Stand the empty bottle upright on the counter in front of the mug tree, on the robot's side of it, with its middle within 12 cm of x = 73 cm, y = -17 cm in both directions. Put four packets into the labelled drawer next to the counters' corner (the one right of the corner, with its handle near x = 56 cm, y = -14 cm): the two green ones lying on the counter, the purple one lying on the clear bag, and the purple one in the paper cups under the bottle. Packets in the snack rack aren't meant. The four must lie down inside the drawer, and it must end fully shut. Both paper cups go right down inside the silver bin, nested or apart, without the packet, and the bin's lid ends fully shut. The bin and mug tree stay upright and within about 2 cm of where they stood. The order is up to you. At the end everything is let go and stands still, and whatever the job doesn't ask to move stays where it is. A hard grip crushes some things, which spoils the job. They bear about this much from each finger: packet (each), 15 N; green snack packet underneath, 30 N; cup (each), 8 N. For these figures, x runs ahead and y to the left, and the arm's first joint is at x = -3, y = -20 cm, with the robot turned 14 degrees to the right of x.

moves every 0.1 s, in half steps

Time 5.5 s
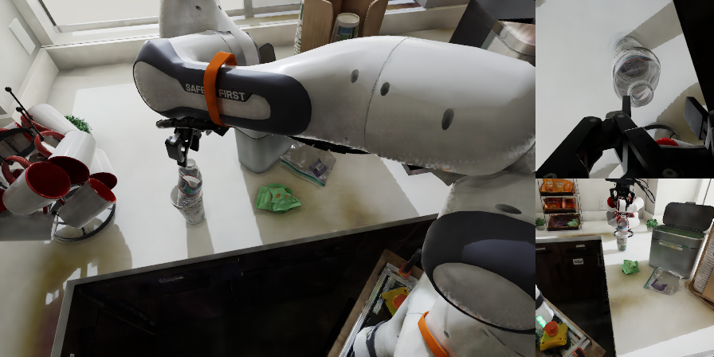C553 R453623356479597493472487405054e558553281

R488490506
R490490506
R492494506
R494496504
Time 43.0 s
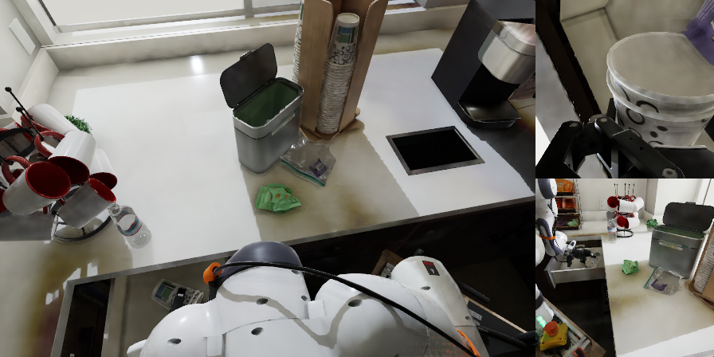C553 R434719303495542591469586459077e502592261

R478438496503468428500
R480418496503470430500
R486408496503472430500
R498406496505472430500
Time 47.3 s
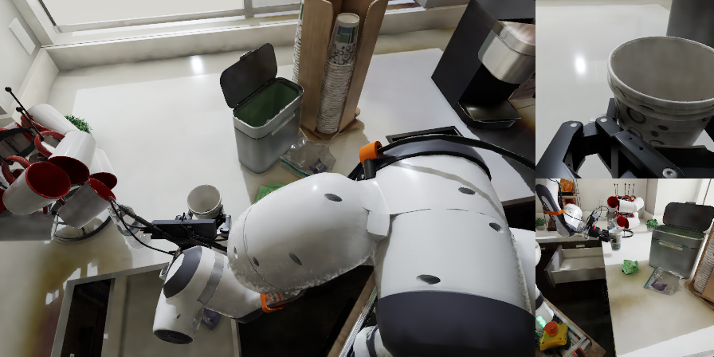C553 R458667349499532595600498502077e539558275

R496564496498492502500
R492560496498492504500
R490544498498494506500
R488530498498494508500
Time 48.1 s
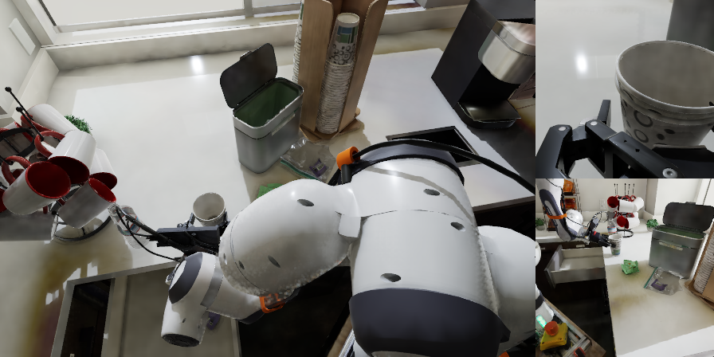C553 R458674348497532595600498503088e535560276

R492512500498496506500
R496510500
R500506500
hold
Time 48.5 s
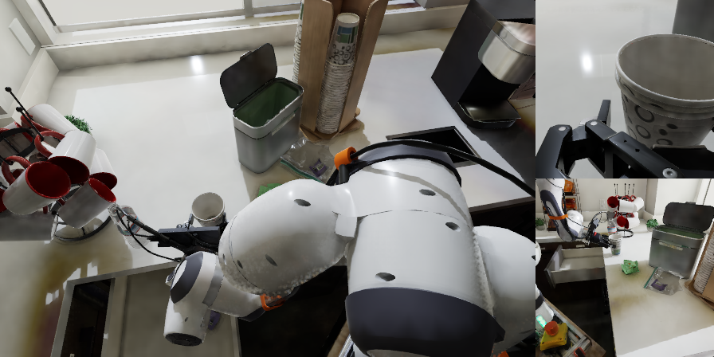C553 R457676349495533594600500505088e534560276

hold
hold
hold
R502498474
R504496450
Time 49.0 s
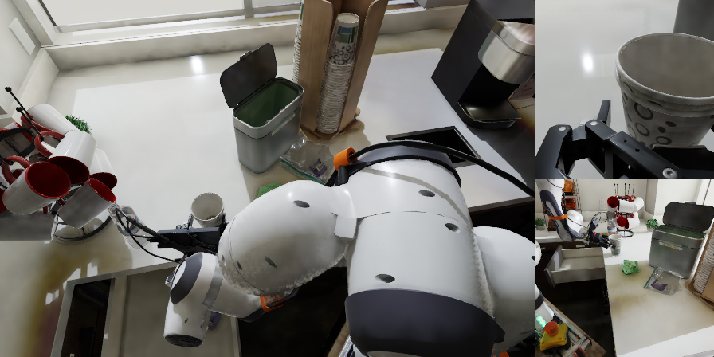C553 R457676347495533594600500506088e534560275

R507490422500504502500
R515482404500508504500
R521444410496530520500
R525412424492552536500
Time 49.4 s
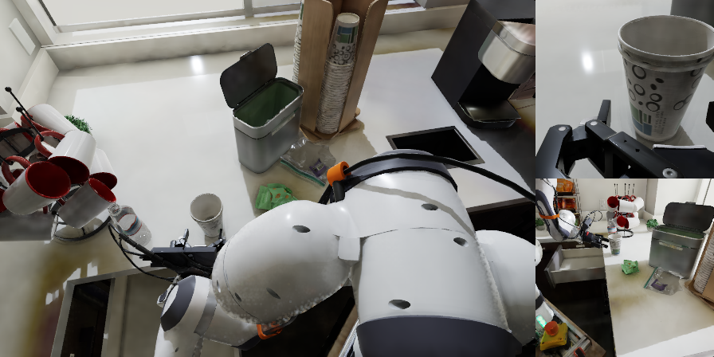C553 R456674335499534594600506499088e535560272

R520390448486568550500
R512382464484576558500
R508400478482580560460
R504420482482582560460
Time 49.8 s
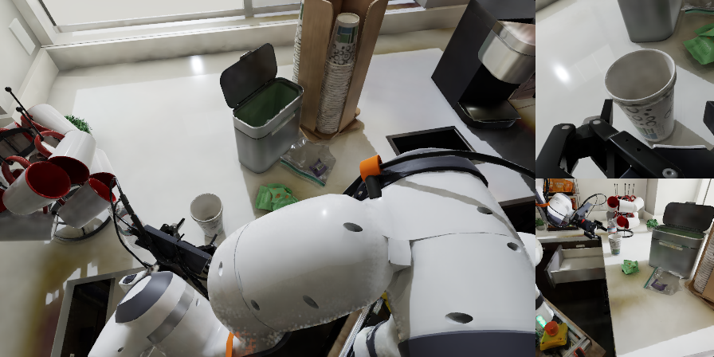C553 R457659330520545587586534463080e540557270

R500446488480584560460
R496462494480584560460
R490472500480584558465
R486480500480586558475
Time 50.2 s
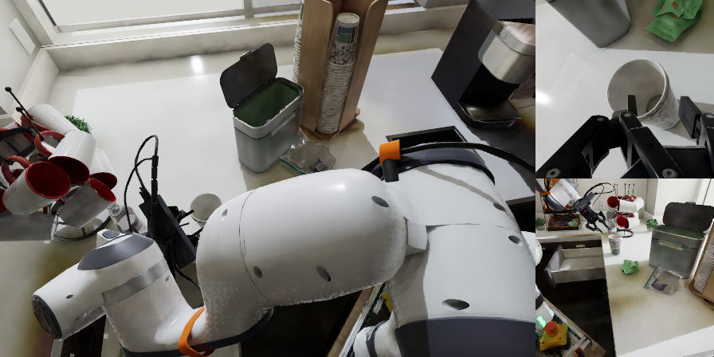C553 R456652330534563570549552430040e541557272

R482488500478586558485
R478494500478584558494
R474496500478582556500
R470498500478580558500
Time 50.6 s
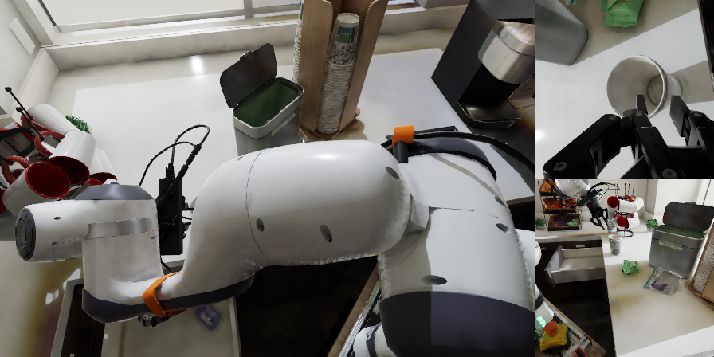C553 R453650332536580548497552415029e541557275

R470500498478578556500
R472502498478574556500
R478506498480566550500
R484510498482560546500
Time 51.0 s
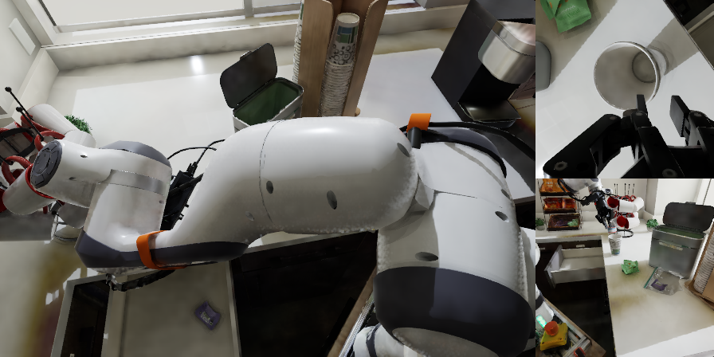C553 R449651335525592529452538421029e542557278

R498520494486540532500
R512532490490524518500
R518528482492510508500
R516518478492504502500
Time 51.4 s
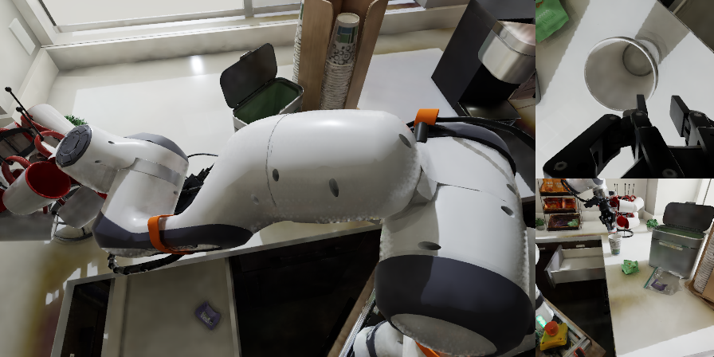C553 R448655338518595524439530427029e543557279

R512506476492502502500
R510500478492502502500
R510498478492502502500
R512498478494500500500
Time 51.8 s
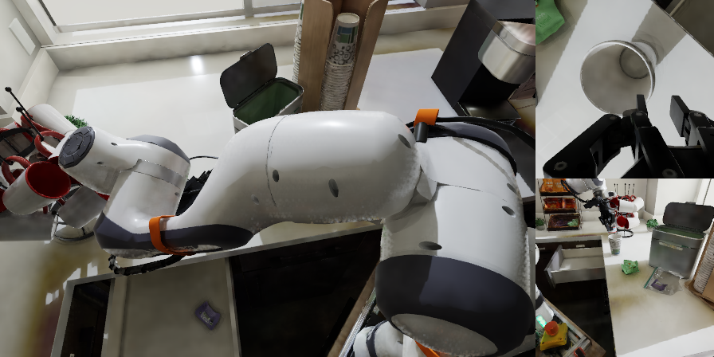C553 R448655337518596523438529427029e544557279

R512496482
R508498486
R506498490
R504500494
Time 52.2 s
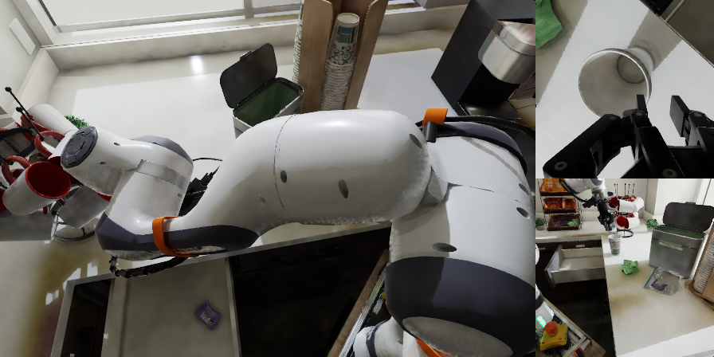C553 R449655335518596522438528427029e545556278

hold
hold
hold
hold
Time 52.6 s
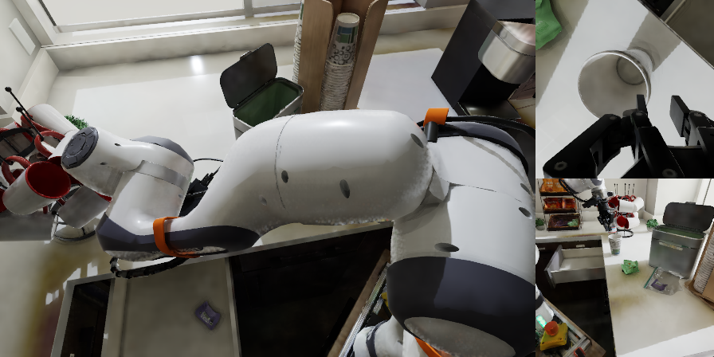C553 R450655335518596522438528427029e545556278

R504516506
R510534510
R512550514
R510560518
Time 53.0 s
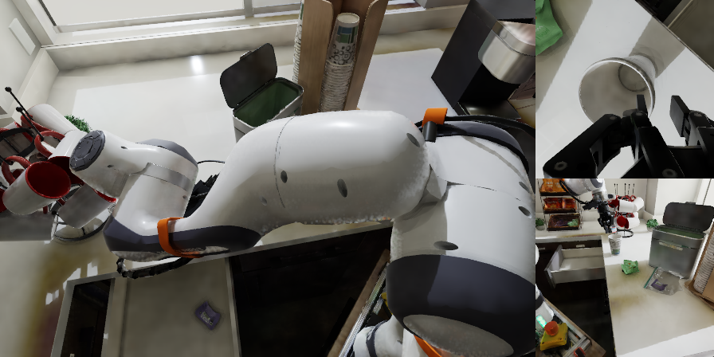C553 R452659335519596521438528427029e545556279

R504560520
R500556520
R498550520
R496546520
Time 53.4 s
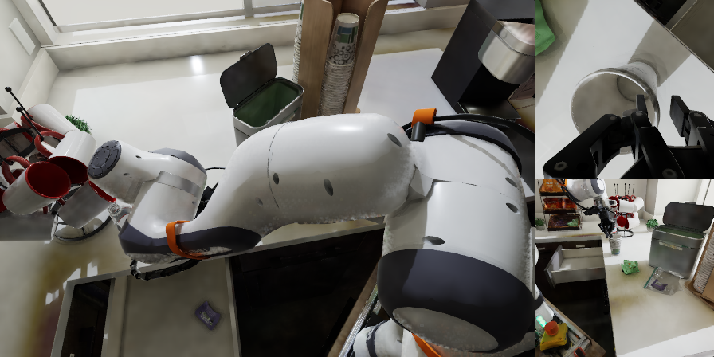C553 R454665336519596520438527427029e544557280

R496542522
R496540522
R494530522
R492520520
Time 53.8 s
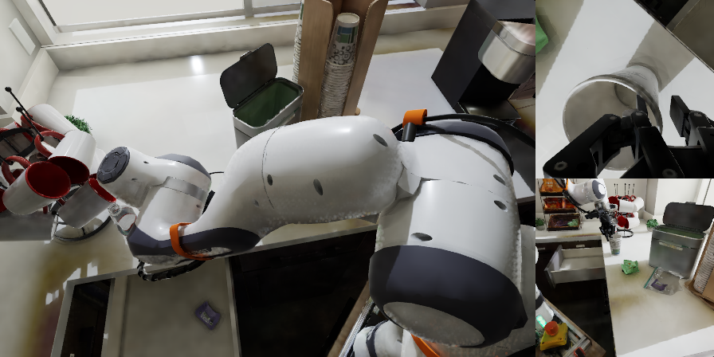C553 R455670337519596519438527426029e543557280

R492512518
R490508518
R490508518504498502479
R492508516504500502479
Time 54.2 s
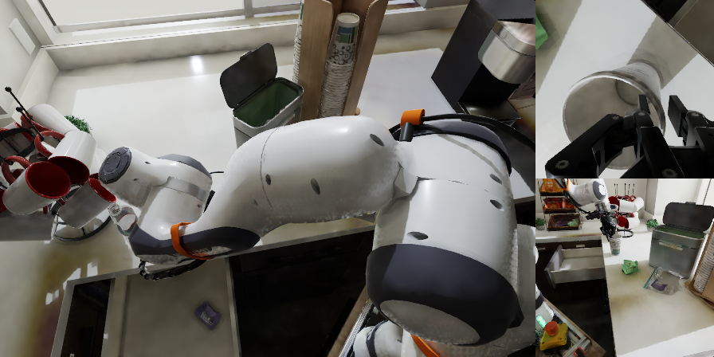C553 R454671338518596520438527426020e542557281

R494506510504500500483
R496502504502500500493
hold
R496498498
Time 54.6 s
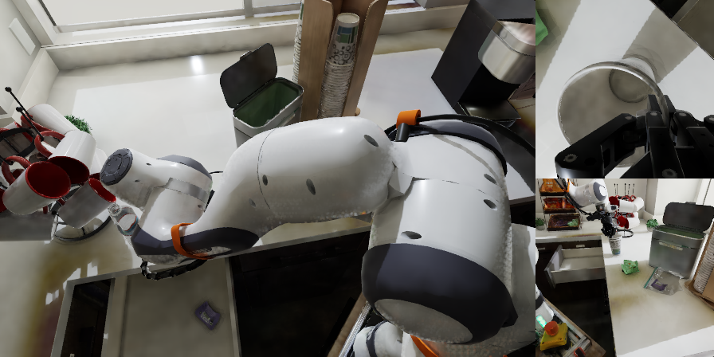C553 R454672339518596521438528426008e542558281

R502486506
R508476512
R512456518
R518438518
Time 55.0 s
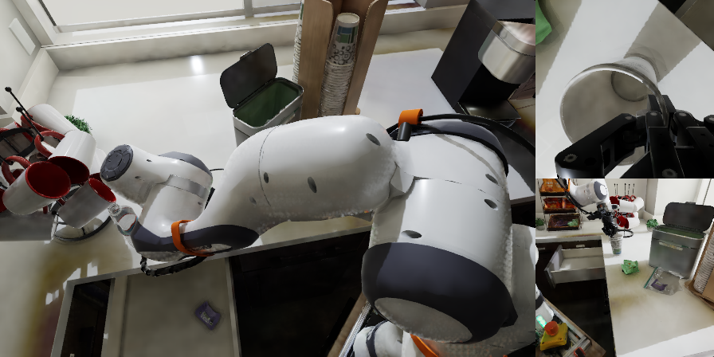C553 R454670341517596522437528427008e542557281

R518418510
R518404502
R516412496
R514424494
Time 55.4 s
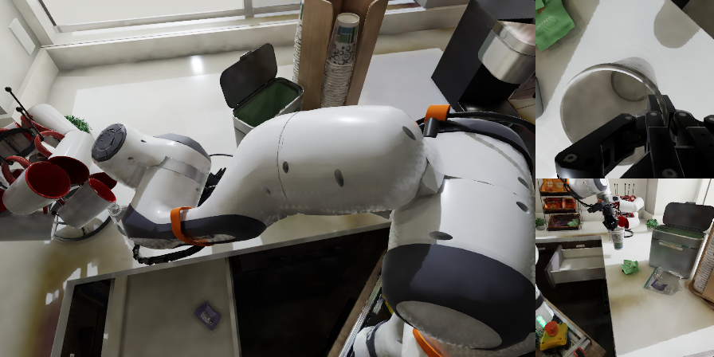C553 R454659343517596523437528428008e546556280

R514452490
R512472488496498496500
R510486488496498496500
R510490488496498496500
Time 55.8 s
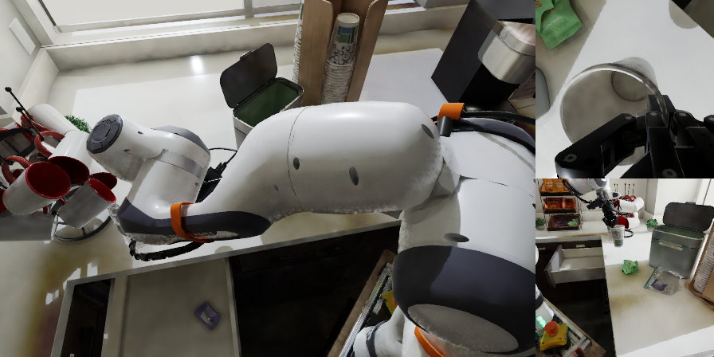C553 R455656343517596523437528428008e548555279

R510490488496498496500
R510490490496498496500
R506490490
R504490492
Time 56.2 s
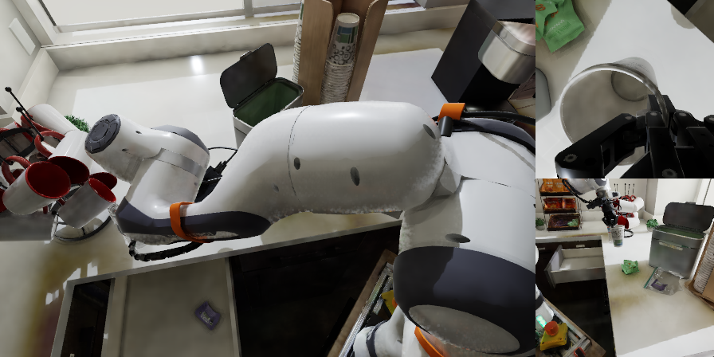C553 R456655342518596522438529427008e548555279

R502494494
R502496496
hold
hold
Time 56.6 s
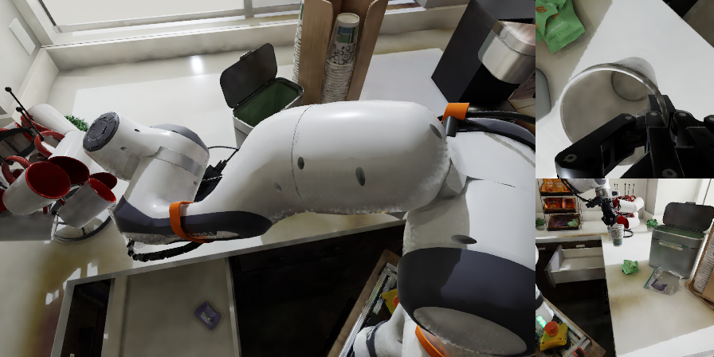C553 R456654342518596522438528427008e548555279

hold
hold
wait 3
R506478514
R514456530500500502500
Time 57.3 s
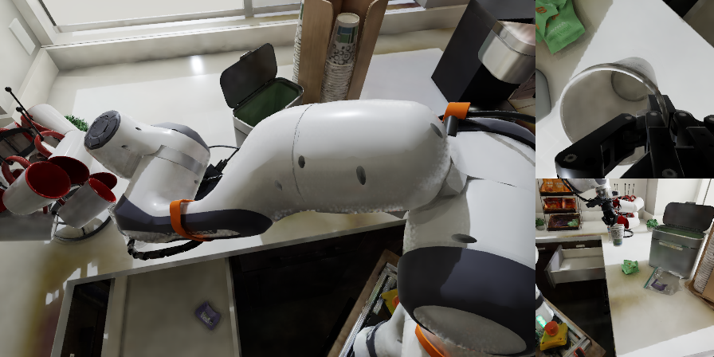C553 R456653342518596521438528427008e549555279

R526418552500500504500
R535390570
R541372578500500506500
R541368582500500506500
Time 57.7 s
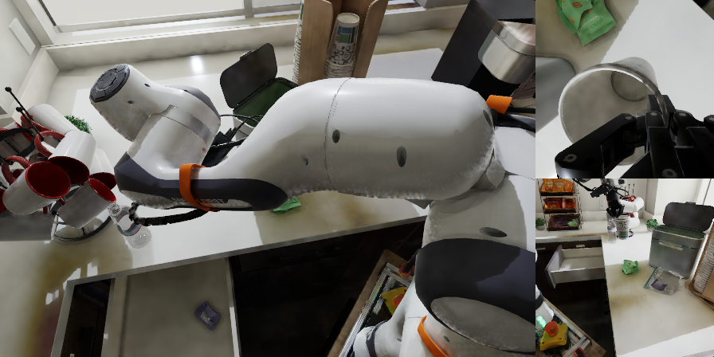C553 R461640351517596522438527427008e553554279

R541372582500500506500
R539376584
R541392594500500504500
R543402604
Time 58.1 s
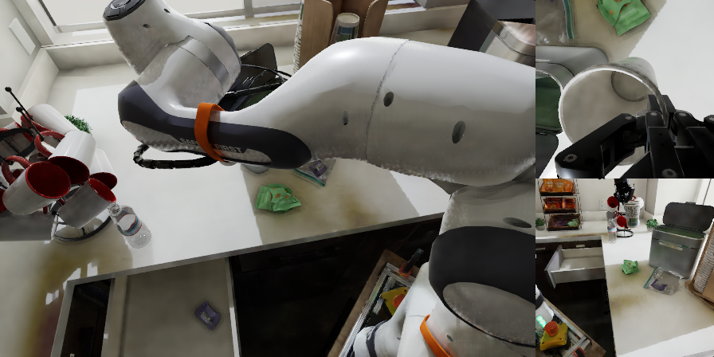C553 R469619365513597522437525426008e557553279

R549426620500500504500
R553444632
R553470642
R553490648
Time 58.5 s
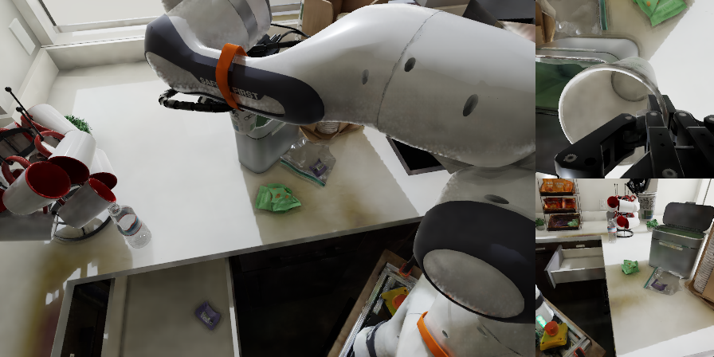C553 R480609383510597522437523426008e557554283

R551502652
R549506654
R549506656
R547504656
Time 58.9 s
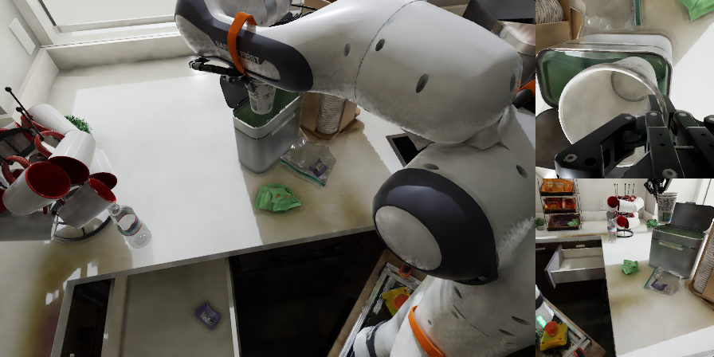C553 R491609403511597520436522426008e552557291

R541502642
R535502630
R519510598
R507518572
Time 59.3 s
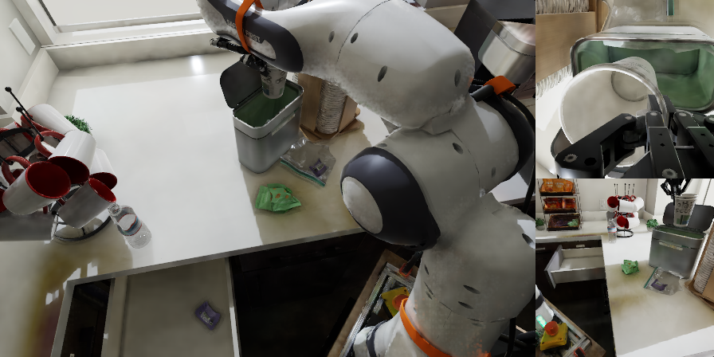C553 R498610418510597520436522426008e548561300

R498516546
R492508530
R492502522
R494498520
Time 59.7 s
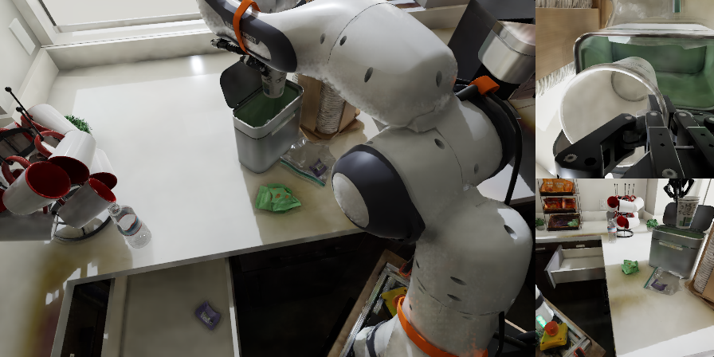C553 R498612422511597520437522426008e546563302

R496498518
R498500518
R498502514
R498502510
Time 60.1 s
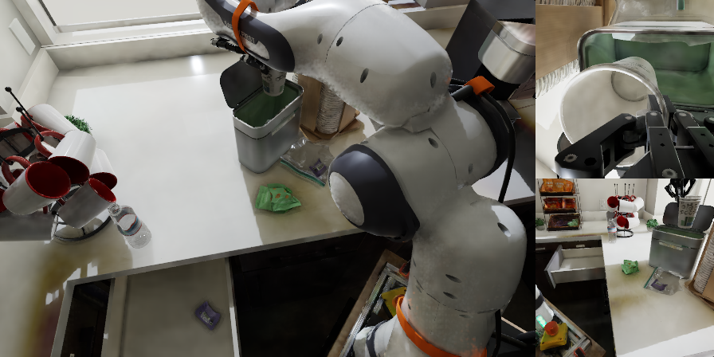C553 R498612423511597521437523426008e546564303

R496500504
hold
hold
hold
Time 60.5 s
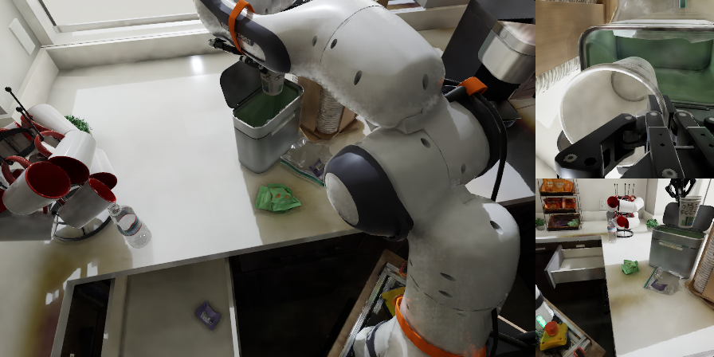C553 R497612424512597522437524426008e545565304

R504500498
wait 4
R504522498
R508544498
R508578498
R508604500
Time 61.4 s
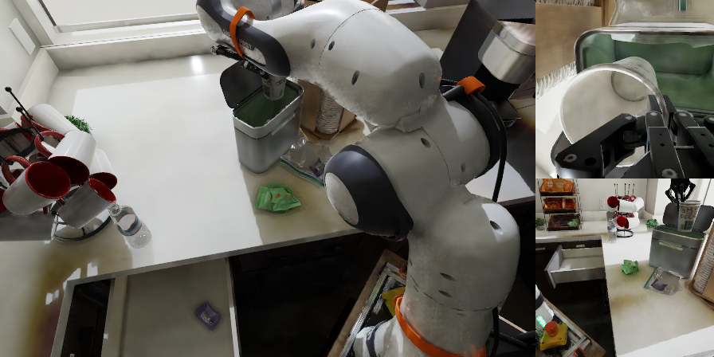C553 R498618424513597521437524426008e545565304

R506622498
R504628494
R502628490
R500626490
